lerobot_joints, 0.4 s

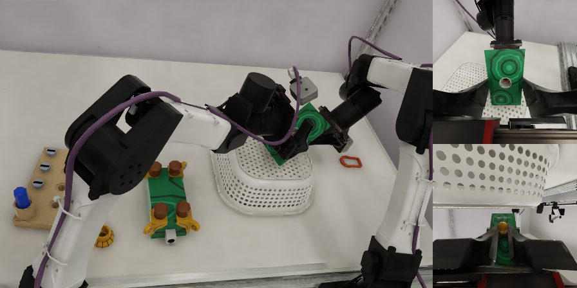R joints -9 122 96 -90 -41 53, 324 -218 135, -23 70 -68, -95 -31 1, 22. L joints -52 115 78 22 19 5, 314 -187 167, 29 -93 -23, -95 -30 0, 78. Camera -249 190 731, 66 -24 -71, -15 -97 19
{"right_j1.pos": -9.2, "right_j2.pos": 121.8, "right_j3.pos": 95.9, "right_j4.pos": -89.9, "right_j5.pos": -41.3, "right_j6.pos": 53.3, "right_grip.pos": 24, "left_j1.pos": -52.4, "left_j2.pos": 114.6, "left_j3.pos": 78.1, "left_j4.pos": 21.8, "left_j5.pos": 19.4, "left_j6.pos": 5.5, "left_grip.pos": 86}

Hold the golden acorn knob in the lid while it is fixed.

{"right_j1.pos": -9.2, "right_j2.pos": 122.0, "right_j3.pos": 95.5, "right_j4.pos": -88.9, "right_j5.pos": -41.1, "right_j6.pos": 53.2, "right_grip.pos": 0, "left_j1.pos": -52.5, "left_j2.pos": 115.2, "left_j3.pos": 78.4, "left_j4.pos": 22.1, "left_j5.pos": 19.0, "left_j6.pos": 5.5, "left_grip.pos": 40}
